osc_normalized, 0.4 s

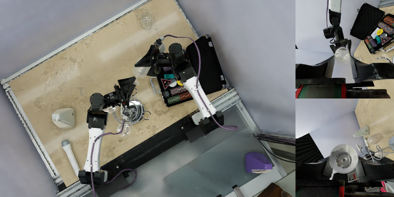R 371 -161 359, 53 81 -24, -40 -1 -92, 67. L 323 -103 380, -17 -98 -7, -27 11 -96, 56. Camera 174 -78 1572, 5 -4 -100, -52 -86 1

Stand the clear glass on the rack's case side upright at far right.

[0.002, 0.001, -0.007, -0.005, 0.005, 0.000, -0.22, -0.002, -0.007, 0.000, 0.000, 0.000, 0.000, 0.03]
